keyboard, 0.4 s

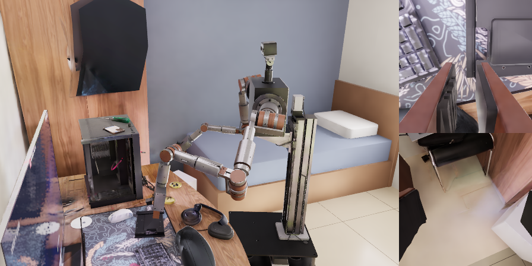R -177 1043 2449, -74 67 1, 4 2 100, 72. L -190 863 1326, -19 98 -2, -9 0 100, 13. Base. Camera 988, 0 34 94, 100 0 0

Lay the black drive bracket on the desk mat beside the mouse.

esc
